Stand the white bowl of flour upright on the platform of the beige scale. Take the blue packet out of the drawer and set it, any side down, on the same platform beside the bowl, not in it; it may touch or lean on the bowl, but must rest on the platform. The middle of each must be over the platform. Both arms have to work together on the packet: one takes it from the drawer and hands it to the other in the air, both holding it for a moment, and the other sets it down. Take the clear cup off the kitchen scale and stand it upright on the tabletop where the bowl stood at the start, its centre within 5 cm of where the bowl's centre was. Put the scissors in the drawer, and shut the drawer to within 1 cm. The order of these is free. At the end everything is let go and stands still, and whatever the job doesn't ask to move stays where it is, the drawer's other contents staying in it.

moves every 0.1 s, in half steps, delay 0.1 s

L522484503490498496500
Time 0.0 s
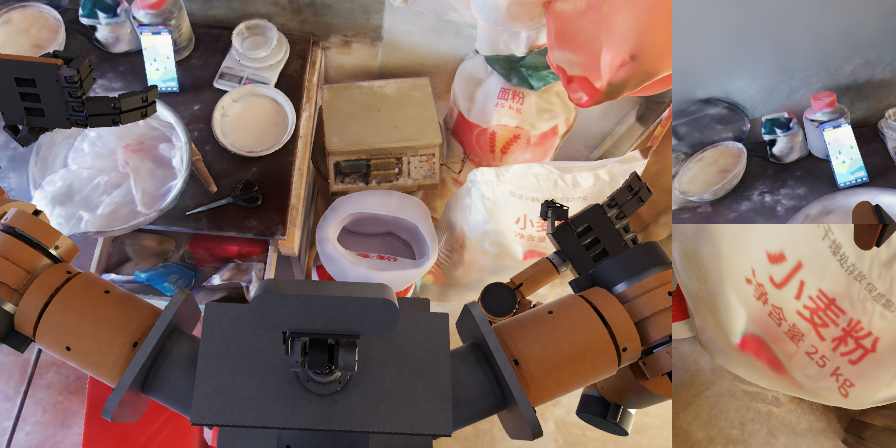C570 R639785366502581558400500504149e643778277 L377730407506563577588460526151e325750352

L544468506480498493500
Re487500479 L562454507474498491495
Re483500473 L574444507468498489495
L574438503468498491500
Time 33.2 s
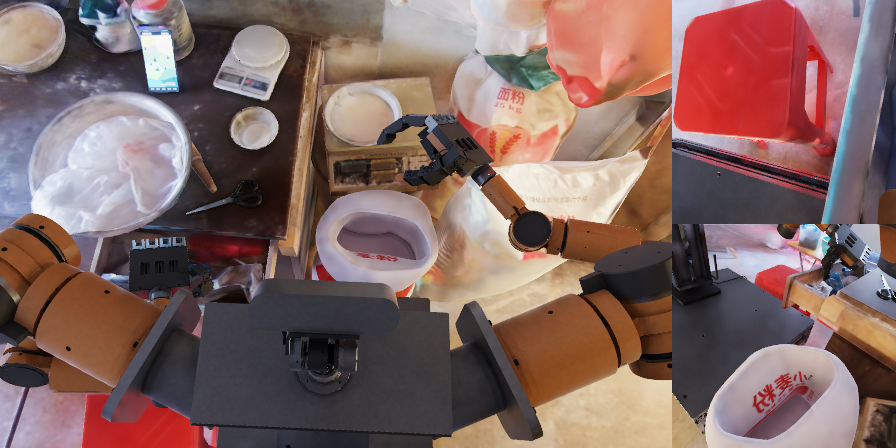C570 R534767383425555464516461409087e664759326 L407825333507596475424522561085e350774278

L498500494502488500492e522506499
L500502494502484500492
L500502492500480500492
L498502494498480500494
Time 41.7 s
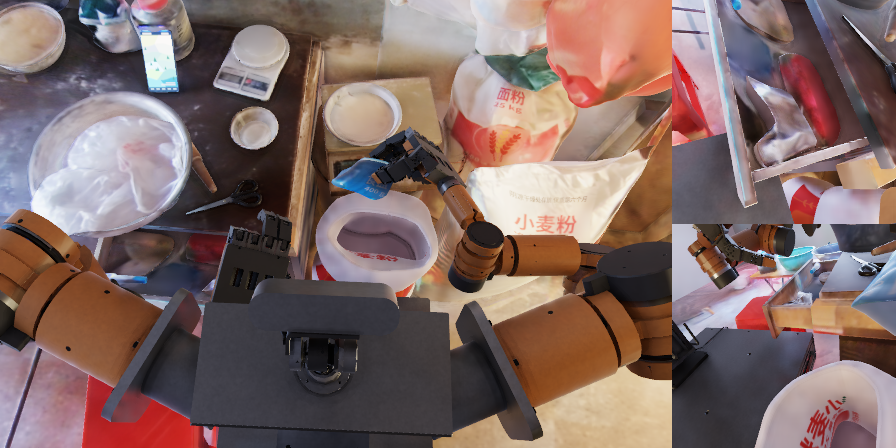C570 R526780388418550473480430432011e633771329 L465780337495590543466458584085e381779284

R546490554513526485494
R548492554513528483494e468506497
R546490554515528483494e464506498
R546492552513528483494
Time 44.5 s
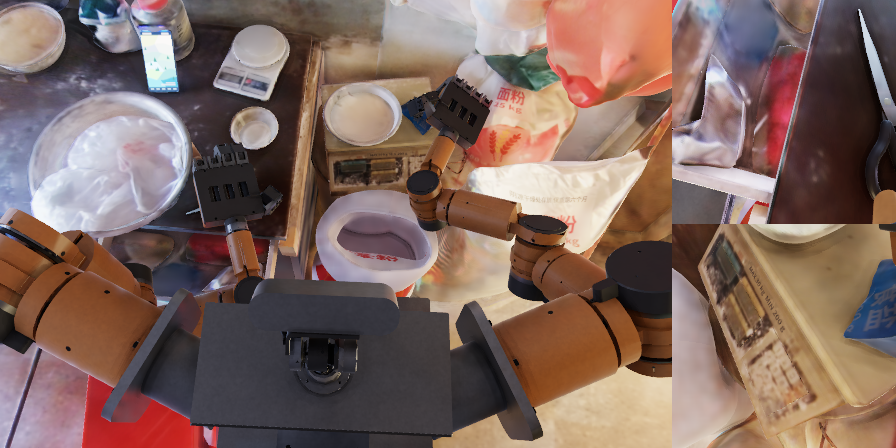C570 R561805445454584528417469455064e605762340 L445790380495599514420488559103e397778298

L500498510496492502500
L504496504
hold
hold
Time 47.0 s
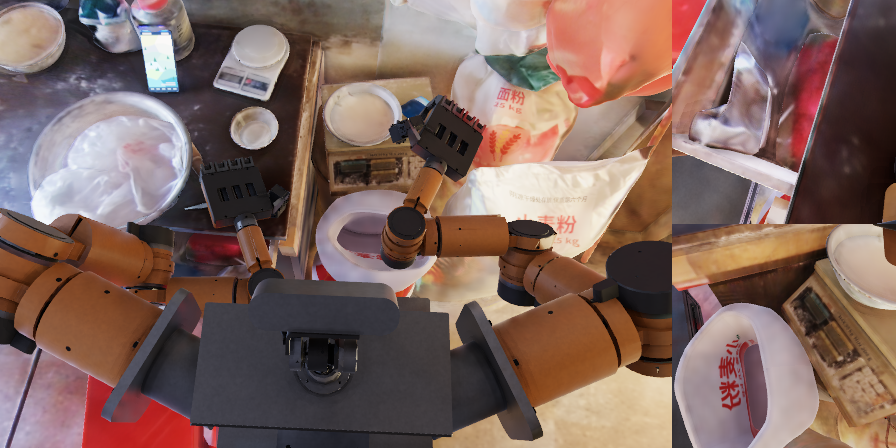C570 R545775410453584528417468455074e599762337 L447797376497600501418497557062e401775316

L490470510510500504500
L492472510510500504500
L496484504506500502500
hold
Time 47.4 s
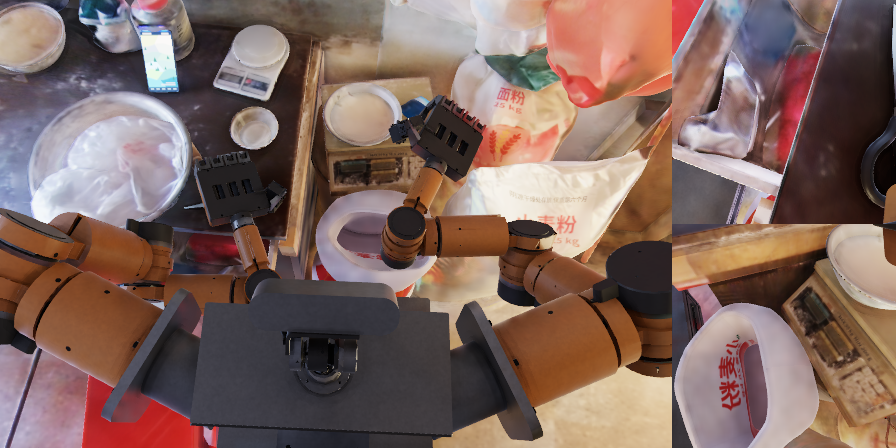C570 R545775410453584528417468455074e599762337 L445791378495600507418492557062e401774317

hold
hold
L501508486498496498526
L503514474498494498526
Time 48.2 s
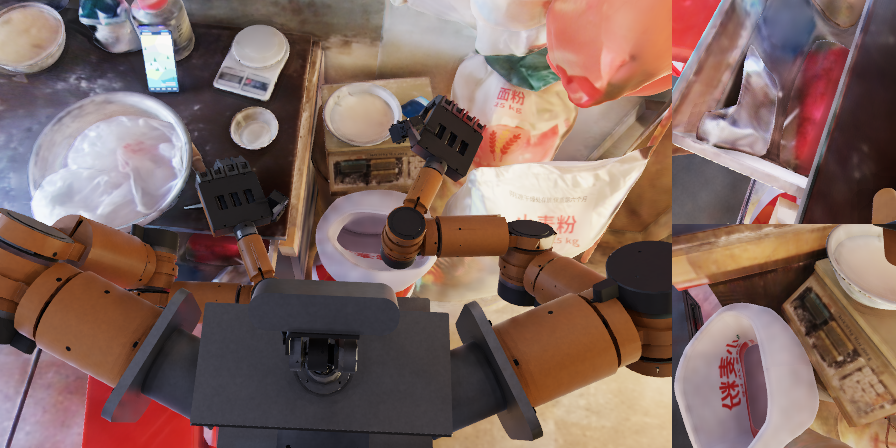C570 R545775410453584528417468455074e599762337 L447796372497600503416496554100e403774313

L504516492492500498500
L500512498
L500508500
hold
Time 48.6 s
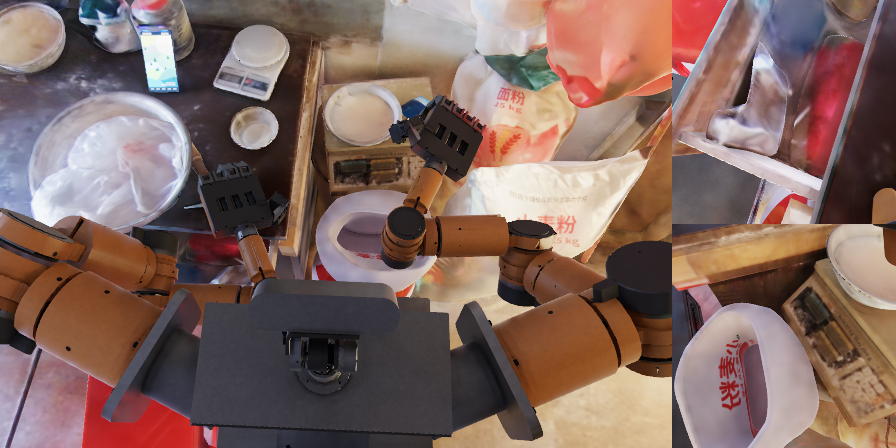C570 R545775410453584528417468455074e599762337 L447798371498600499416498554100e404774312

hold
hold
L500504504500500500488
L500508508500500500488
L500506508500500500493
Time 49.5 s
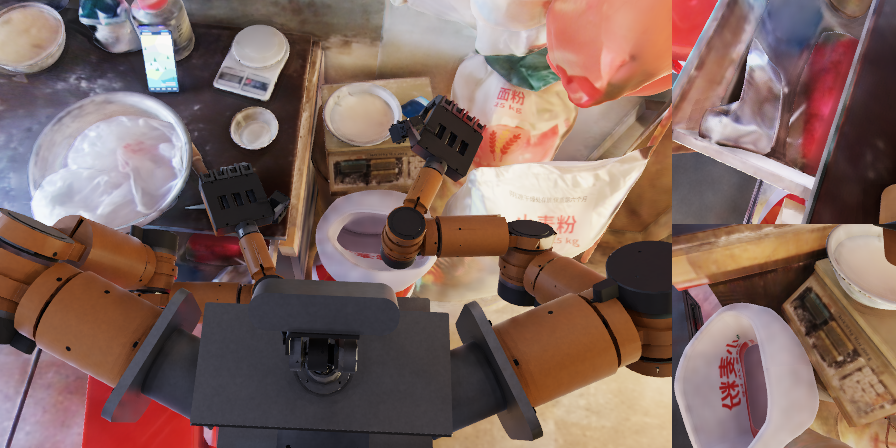C570 R545775410453584528417468455074e599762337 L447799373498600499416499554072e403774313

L500500500500500500494
L500500500500500500492
L500500500500500500495
L496486498506500502500e501496512
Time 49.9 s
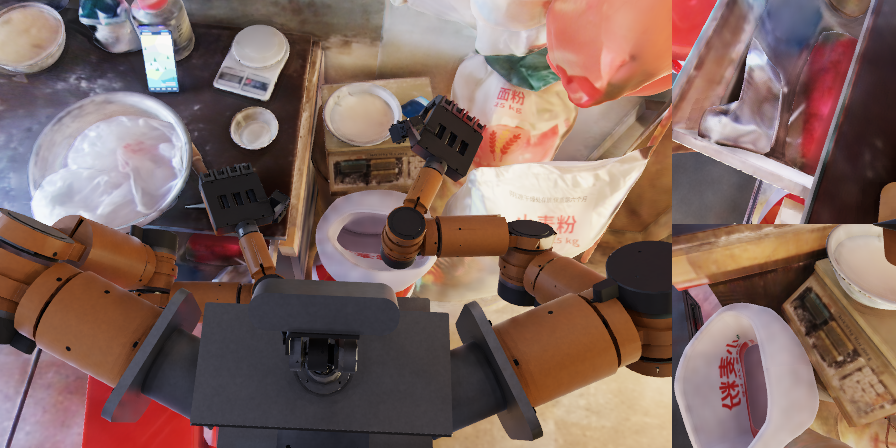C570 R545775410453584528417468455074e599762337 L447799373498600499416499554059e403774314

L494470498510500504500e501496512
L496468498510500504500
L494470498510500504500
L496484500506500502500
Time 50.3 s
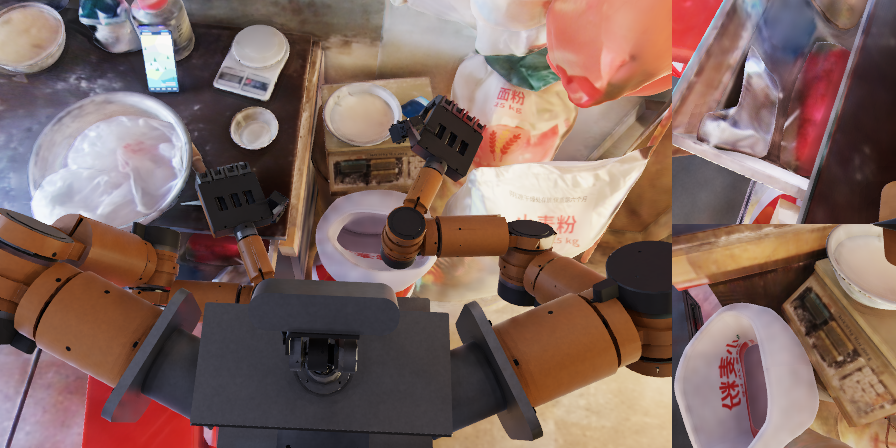C570 R545775410453584528417468455074e599762337 L446793372495600507416492554060e404774315

L500498500
hold
hold
L495496484504504492500
L491494468509506482500
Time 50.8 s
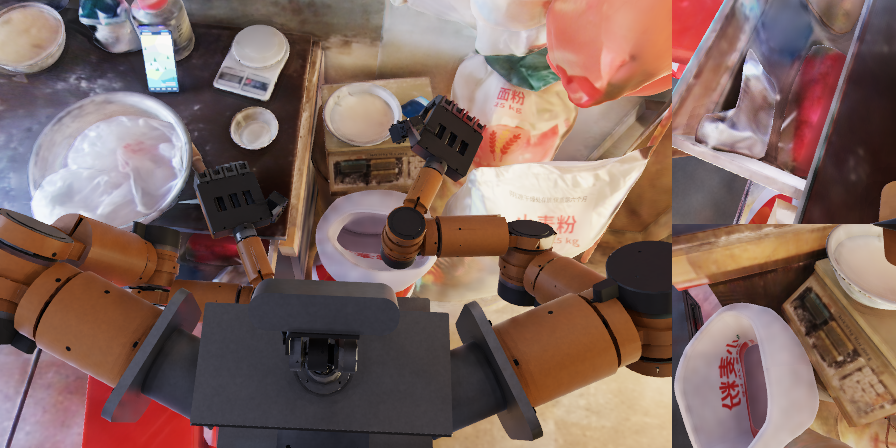C570 R545775410453584528417468455074e599762337 L446792371498600509416493554060e400775314

L478494449511512477500
L465494433513518477500
L445504426508516492500e403528434
L429510423500514504500e400522420
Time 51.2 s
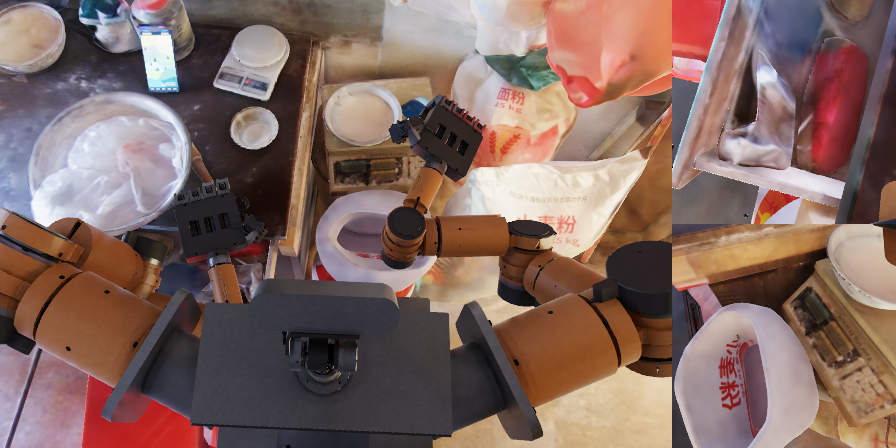C570 R545775410453584528417468455074e599762337 L438790358513598517422499563060e387779309

L417522430493506512500
L417524440491500516500
L416530448491492514500e435496431
L414538456489488513500e432488419
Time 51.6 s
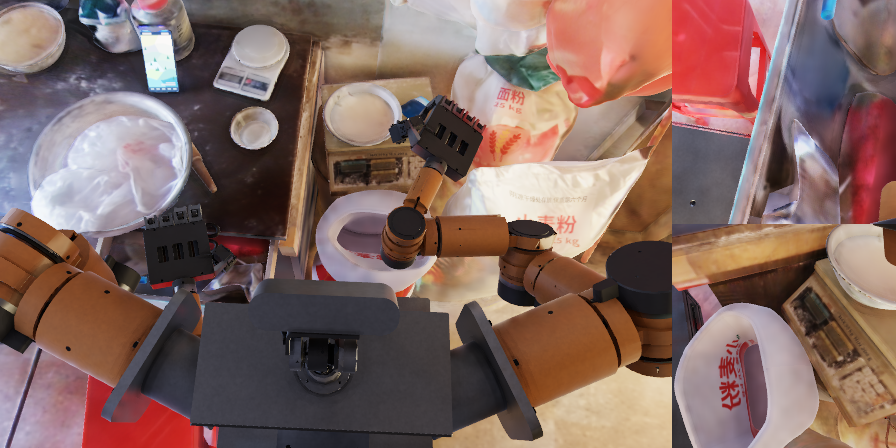C570 R545775410453584528417468455074e599762337 L420795345504599512423495563060e370781297

L414550464490486510500
L425552475496488506500
L445558488498490504500e454484458
L464564498498494502500e466484453
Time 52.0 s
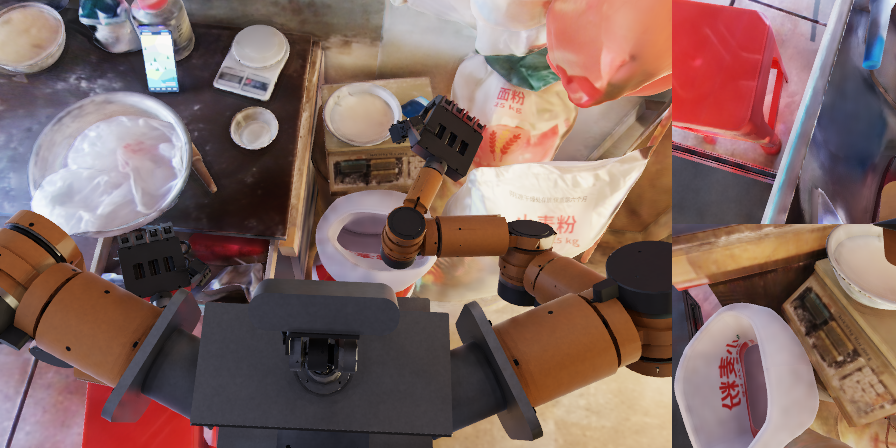C570 R545775410453584528417468455074e599762337 L405806339499600507417495556060e359779287

L468560497498496502500
L480550499500496502500
L490538498e499494478
L496532498e499492476
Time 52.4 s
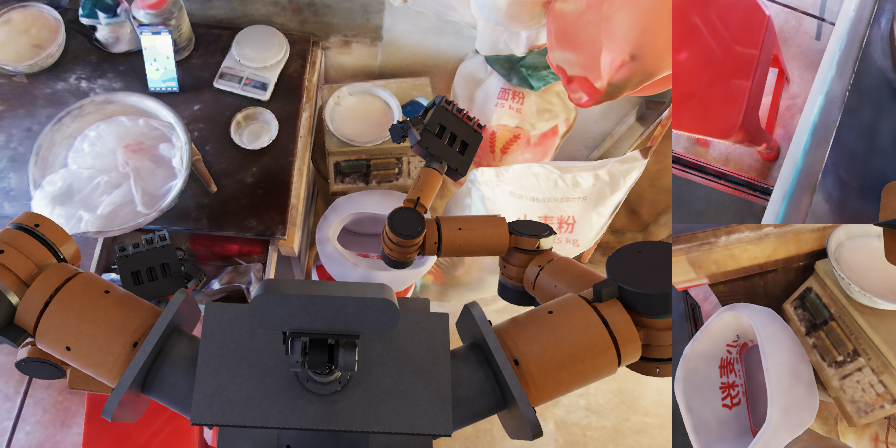C570 R545775410453584528417468455074e599762337 L401818339498600507416494554060e355777281

L496526498
L498520500
L498512500500500500520
L500502500500500500520
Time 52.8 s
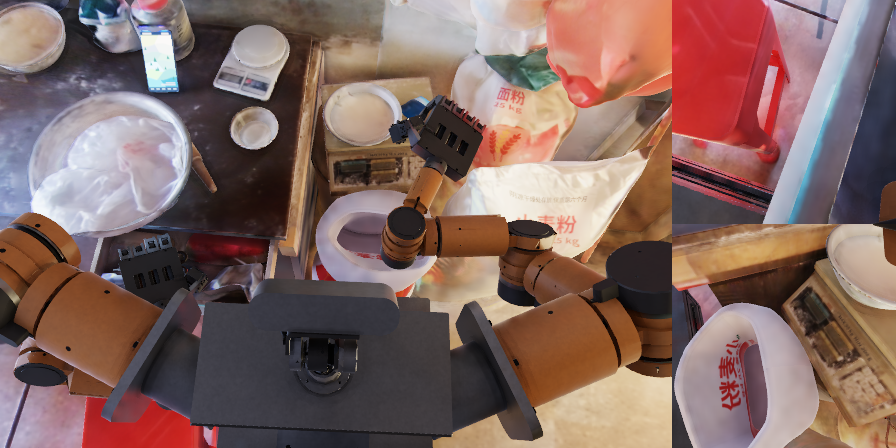C570 R545775410453584528417468455074e599762337 L400822339497600507416494554073e356776279

L500500500500500500505
hold
hold
hold
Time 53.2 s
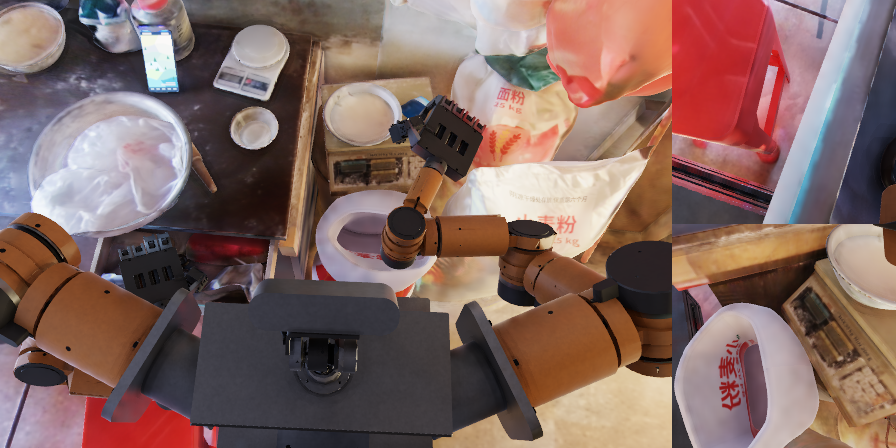C570 R545775410453584528417468455074e599762337 L400822339497600507416494554077e356776279

hold
L502500498500500500513
L504500498500500500513
hold
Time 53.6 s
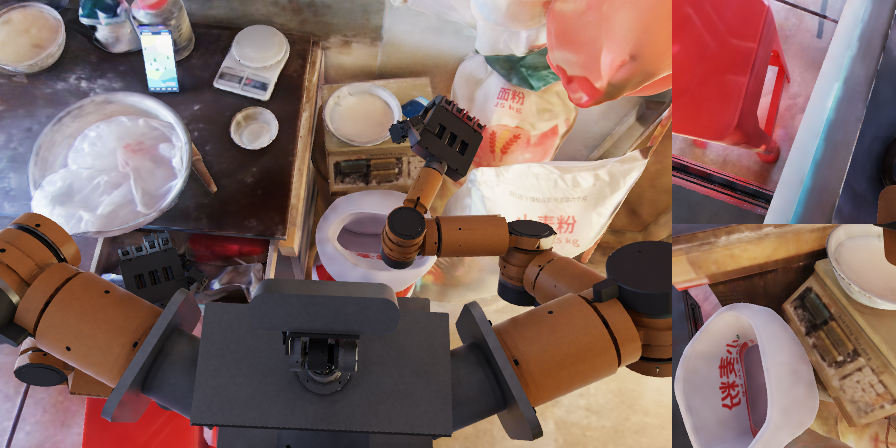C570 R545775410453584528417468455074e599762337 L400822339497600507416494554091e356776279

Le500496490
Le498496490
hold
hold
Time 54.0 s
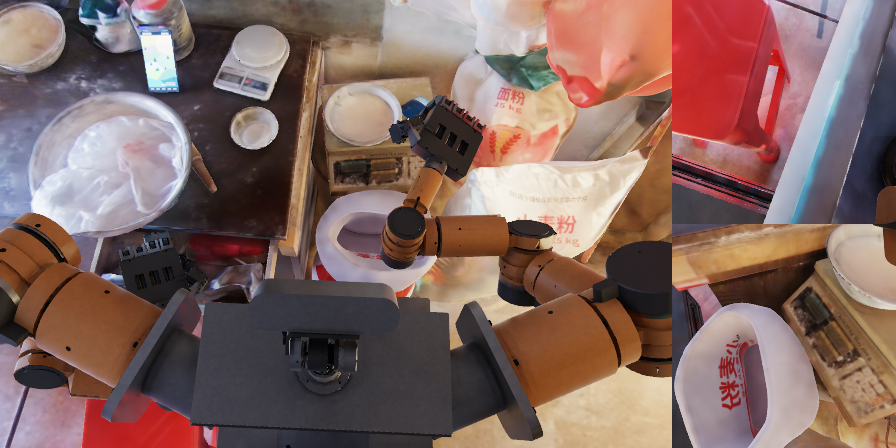C570 R545775410453584528417468455074e599762337 L401822339497600507416494554090e356776278

hold
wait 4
L504472496
L508442494500502500500
L515442487500516498495
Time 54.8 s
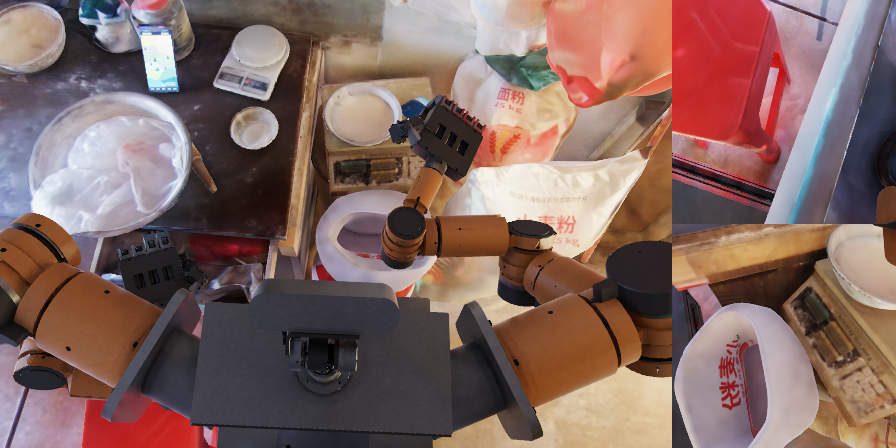C570 R545775410453584528417468455074e599762337 L401816338497600507416494555090e354775278

L519452483498530498495
L517460481498534500495e440482507
L517466481498534500495e440482513
L514468465498534500494
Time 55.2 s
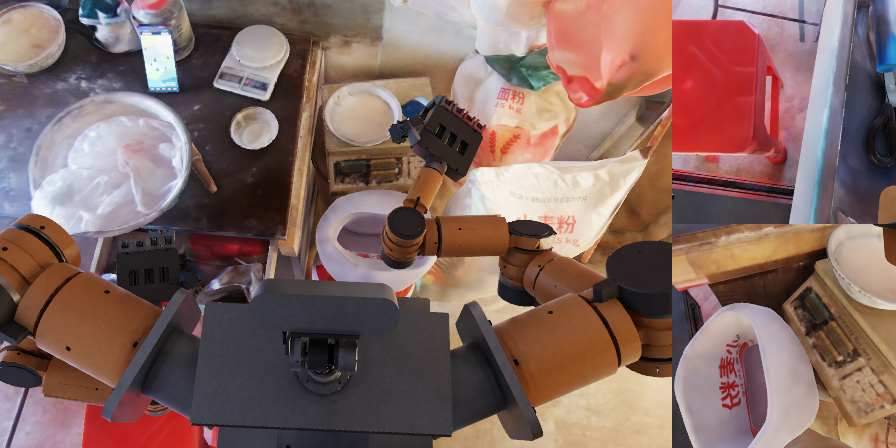C570 R545775410453584528417468455074e599762337 L406806334499600506432495574077e345772279

L514466453498534498495
L505484424498520500500
L498498398500506500500
L495502388
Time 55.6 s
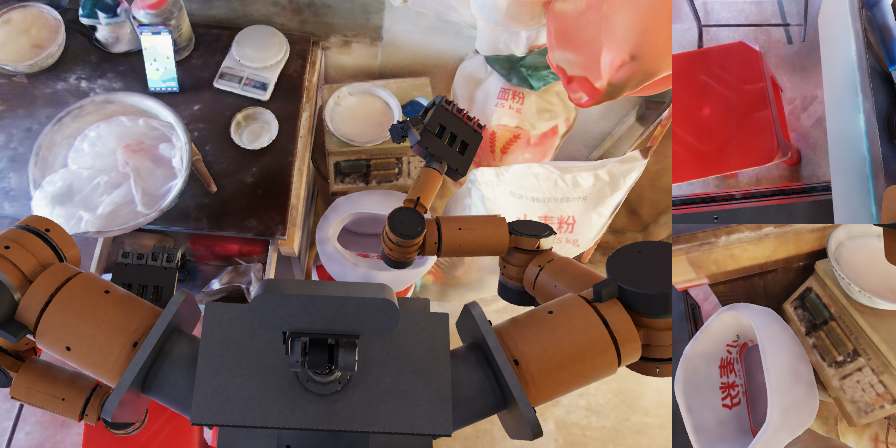C570 R545775410453584528417468455074e599762337 L407802318501600506445496583071e338768276

L493504390
L493522396
L496536404e517462429
L498570444e520476451
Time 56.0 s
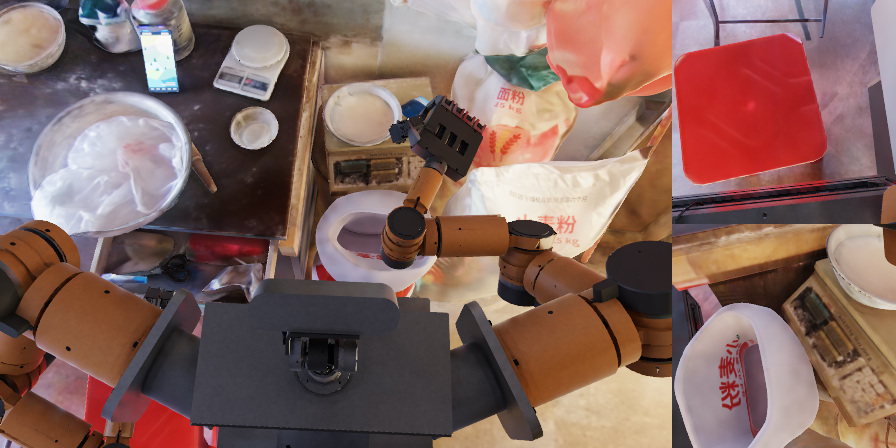C570 R545775410453584528417468455074e599762337 L407806295502600506445496583071e342763264

L493602482
L496588498
L498568502
L500534502
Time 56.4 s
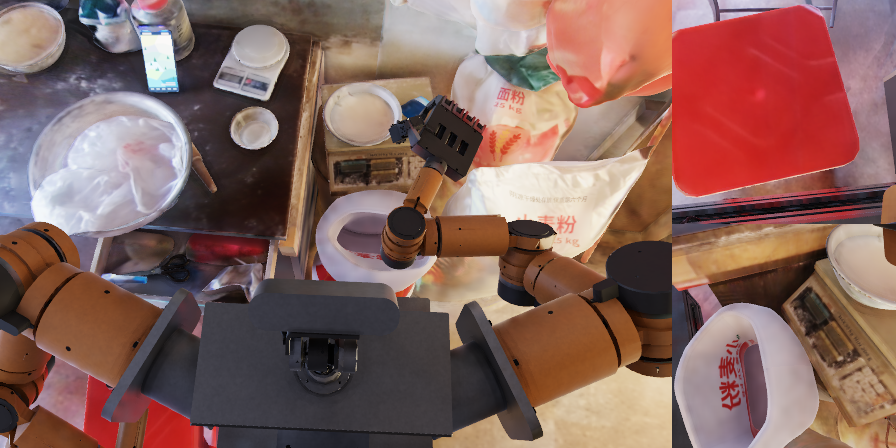C570 R545775410453584528417468455074e599762337 L406825293501600505445496583071e346762259

L500506500e502494490
Le498492490
hold
hold
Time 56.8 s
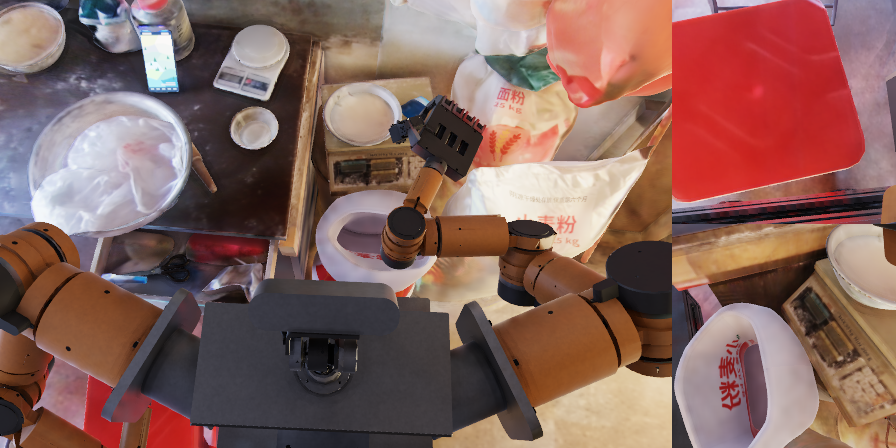C570 R545775410453584528417468455074e599762337 L406826293500600505445496583071e347763259

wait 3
L503504516
L503510534
L504510538
L506508538
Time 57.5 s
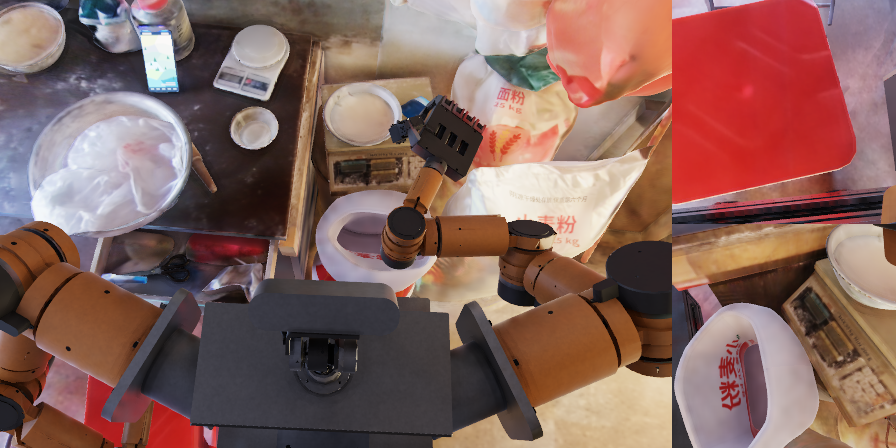C570 R545775410453584528417468455074e599762337 L406827298500600505445496583071e346764261

L506510538
L504510538
L506510546
L506512554
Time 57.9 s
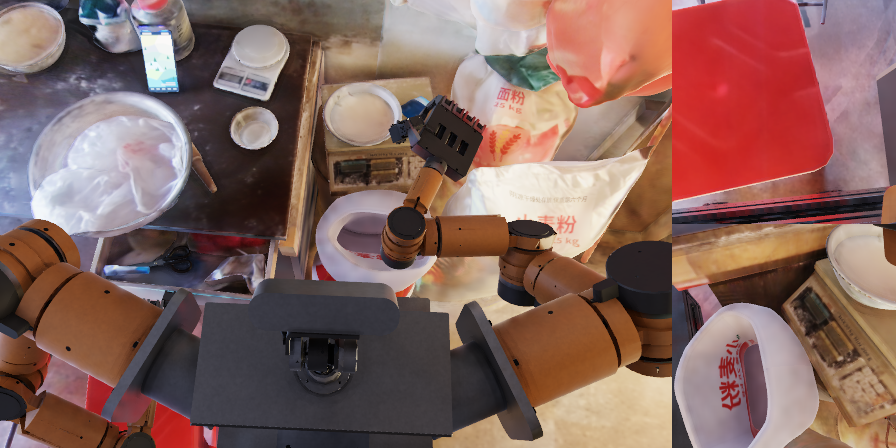C570 R545775410453584528417468455074e599762337 L408830307500600505445496583071e345767266

L507514560
L509514562e495510520
L509514564e497508518
L505514562
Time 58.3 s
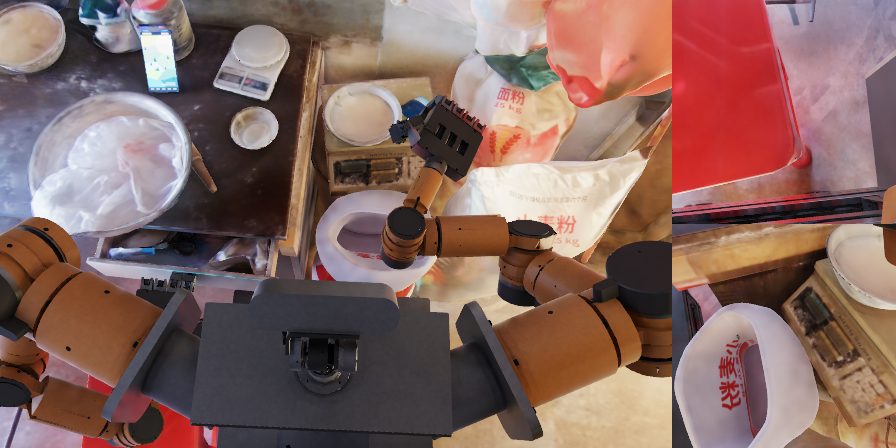C570 R545775410453584528417468455074e599762337 L410833321500600505445496583071e344770272

L507514562
L509514564
L509512560
L506510554
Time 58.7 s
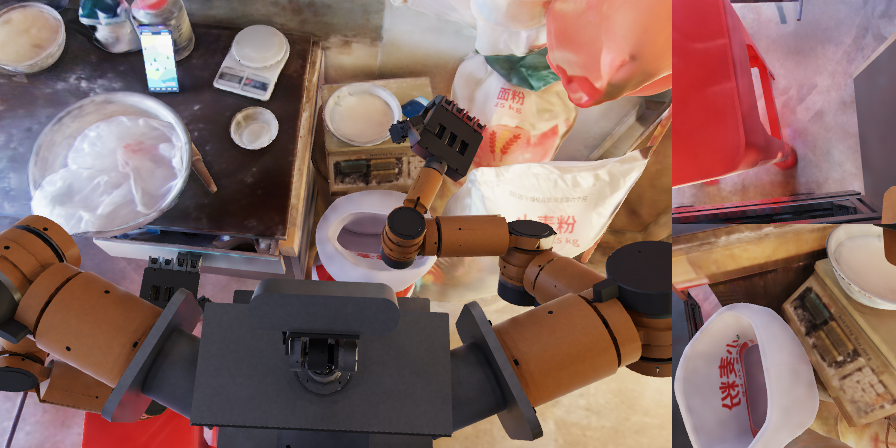C570 R545775410453584528417468455074e599762337 L411836334500600505445496583071e344772278

L504506544
L503502534
L503500526
L503500518e500500498
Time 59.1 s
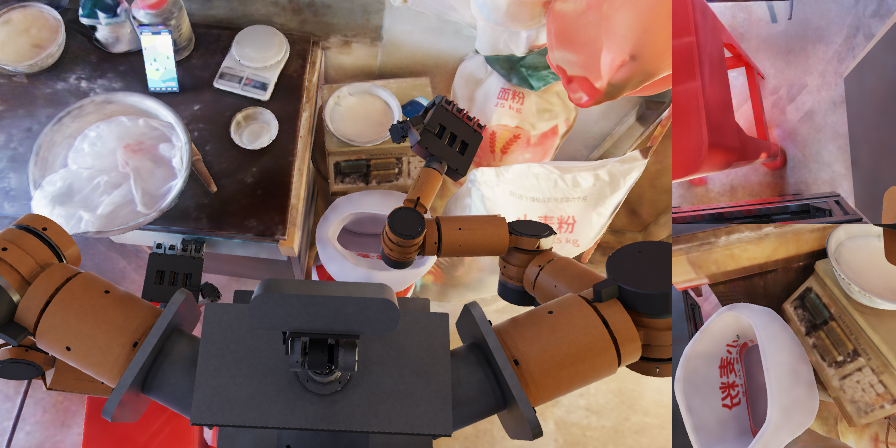C570 R545775410453584528417468455074e599762337 L412837342500600505445496583071e344774282

L503500514e500500496
L501500512
L500500510
L500500510
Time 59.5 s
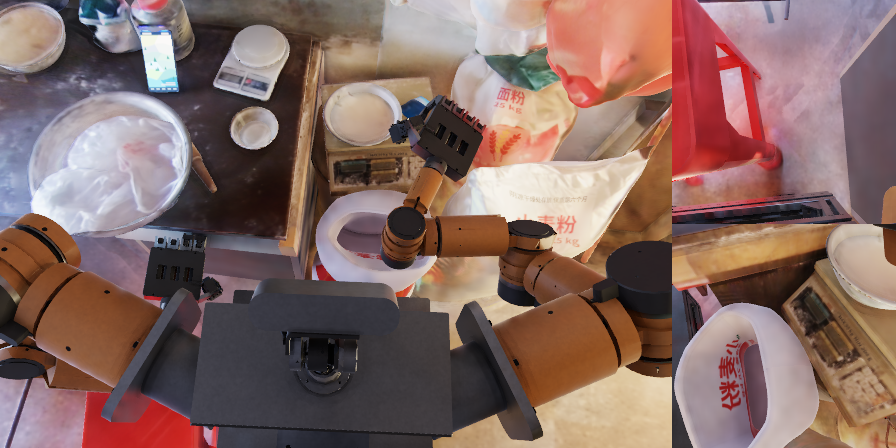C570 R545775410453584528417468455074e599762337 L413837344500600505445496583071e345774282

L500500506
hold
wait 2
L497490480
L494482460
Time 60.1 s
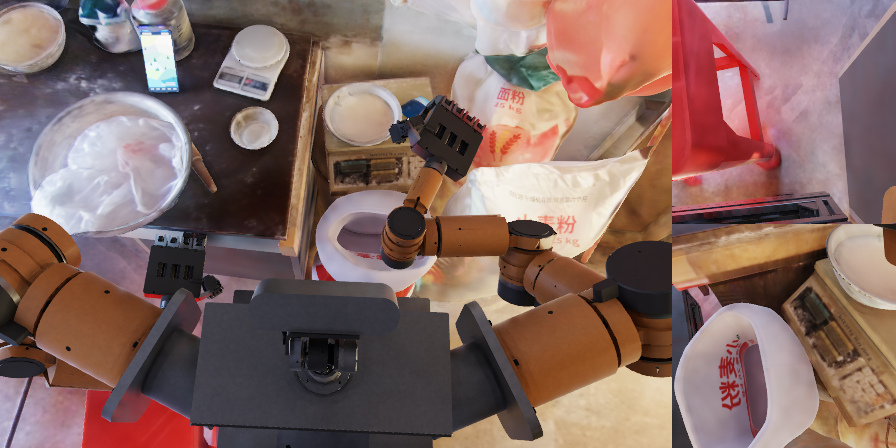C570 R545775410453584528417468455074e599762337 L412836343500600505445496583071e344773281

L493476442
L493470428
L493478440
L494484456
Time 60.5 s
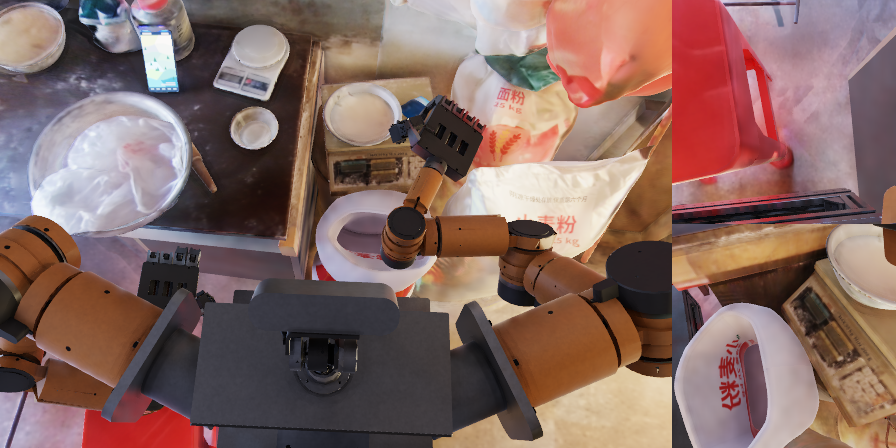C570 R545775410453584528417468455074e599762337 L411831331500600505445496583071e343771275

L497492478
L500498494e499494488
Le500496490
hold
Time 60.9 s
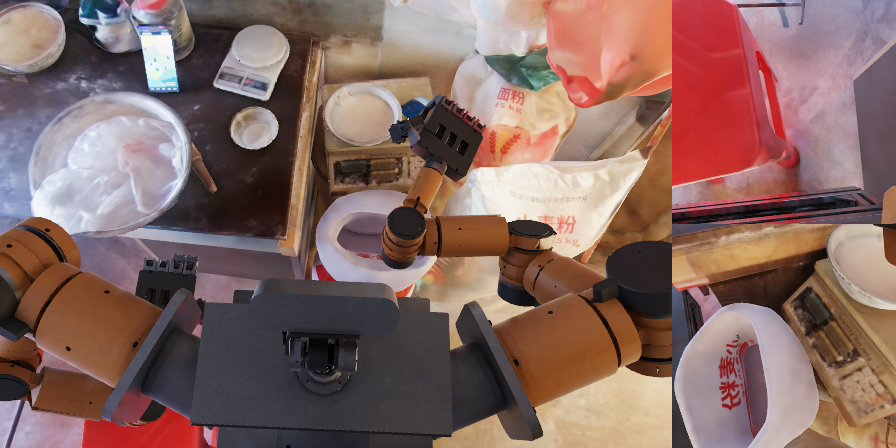C570 R545775410453584528417468455074e599762337 L410830328500600505445496583071e342769272

hold
hold
hold
hold
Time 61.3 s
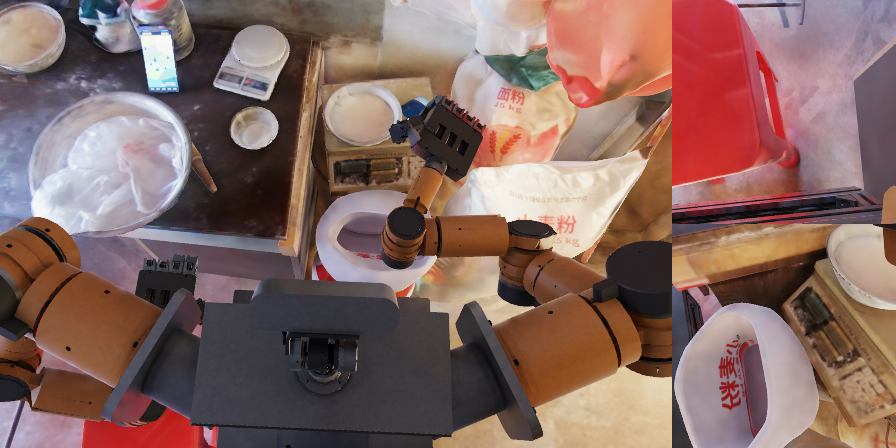C570 R545775410453584528417468455074e599762337 L410830328500600505445496583071e342769272

hold
hold
hold
hold
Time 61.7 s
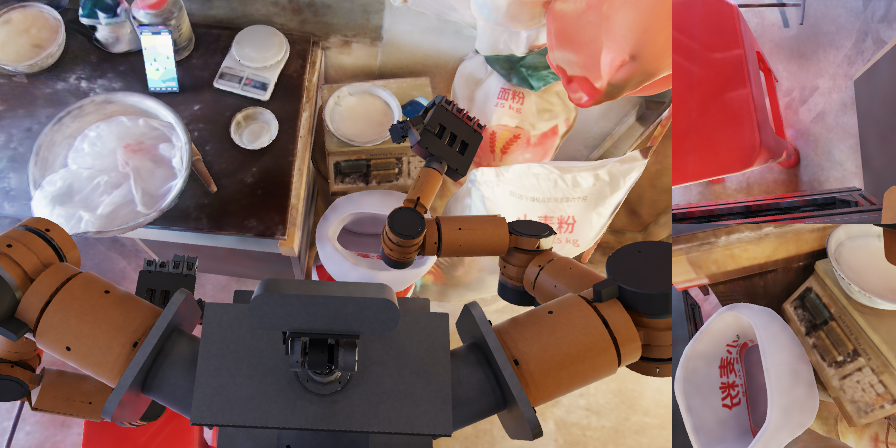C570 R545775410453584528417468455074e599762337 L410830328500600505445496583071e342769272

hold
hold
hold
hold
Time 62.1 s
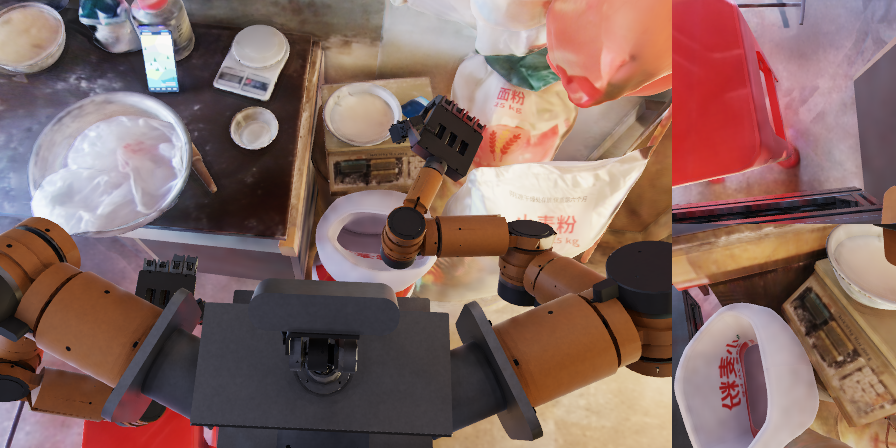C570 R545775410453584528417468455074e599762337 L410830328500600505445496583071e342769272

done
